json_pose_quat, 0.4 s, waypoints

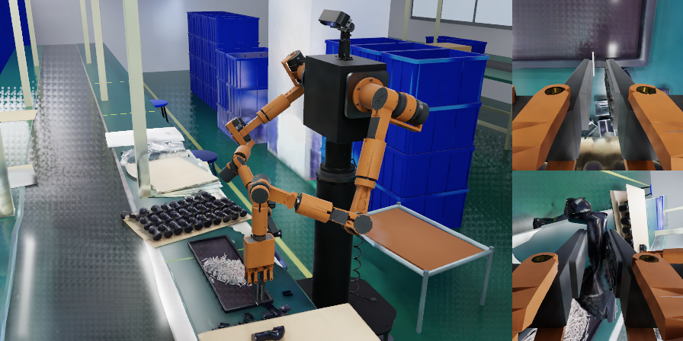R 350 214 121, -8 88 -48, 22 48 85, 16. L 486 438 42, 0 -3 -100, -100 -1 0, 11. Camera 940 1679 915, -32 -88 -34, -94 34 0
{"right": {"position": [0.350, 0.214, 0.121], "rotation": [0.090, -0.078, -0.856, -0.503], "gripper": 0.016}, "left": {"position": [0.486, 0.438, 0.042], "rotation": [0.012, 0.710, -0.704, 0.012], "gripper": 0.011}}

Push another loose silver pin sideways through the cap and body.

{"right": {"position": [0.351, 0.212, 0.118], "rotation": [0.089, -0.077, -0.857, -0.502], "gripper": 0.000}, "left": {"position": [0.488, 0.443, 0.042], "rotation": [0.022, 0.710, -0.704, 0.023], "gripper": 0.013}}
